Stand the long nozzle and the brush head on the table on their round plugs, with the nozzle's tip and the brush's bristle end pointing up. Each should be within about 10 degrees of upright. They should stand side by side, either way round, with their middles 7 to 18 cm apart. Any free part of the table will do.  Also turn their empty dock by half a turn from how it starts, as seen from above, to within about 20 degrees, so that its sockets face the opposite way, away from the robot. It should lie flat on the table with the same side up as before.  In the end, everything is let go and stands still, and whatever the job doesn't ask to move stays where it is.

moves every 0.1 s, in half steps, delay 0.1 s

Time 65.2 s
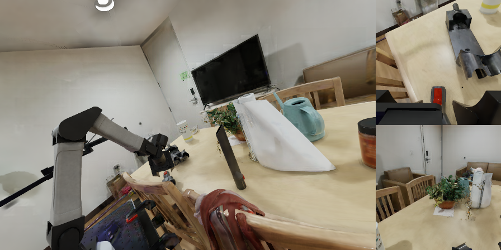C512 R431585419472565570596513527064

R497540506
R497534503
R499530501
R499530501
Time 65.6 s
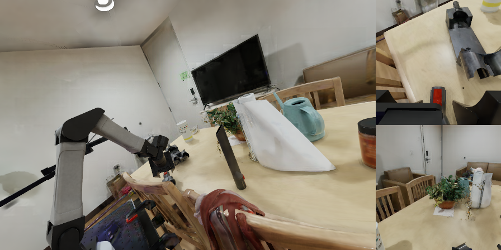C512 R430587420472565570596513527064

R499530501
R497530500
R499526499
R500514500
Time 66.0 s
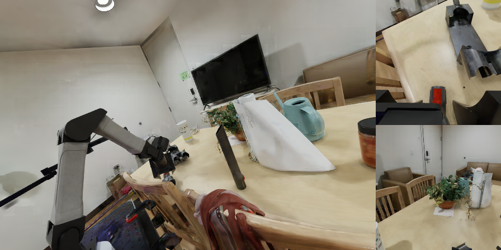C512 R430589419472566569596514526064

R503504503
R503498506
R502500504
hold
